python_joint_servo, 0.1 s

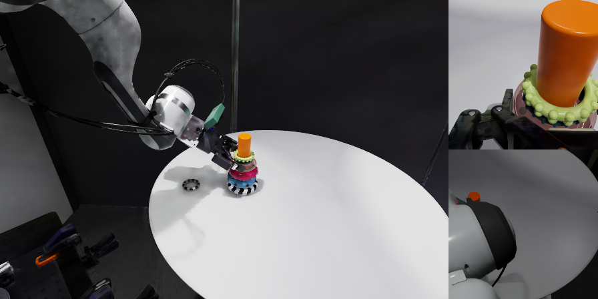R joints 11 34 -6 -112 -95 135 -37, 685 -77 98, 51 -70 -50, -81 -59 -1, 86. Camera 185 -493 500, 61 63 -48, 71 -70 -1
arm.servo_j([0.184, 0.598, -0.104, -1.959, -1.665, 2.350, -0.650])
arm.gripper.move(0.086)

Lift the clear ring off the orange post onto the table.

arm.servo_j([0.182, 0.588, -0.106, -1.969, -1.666, 2.352, -0.657])
arm.gripper.move(0.046)
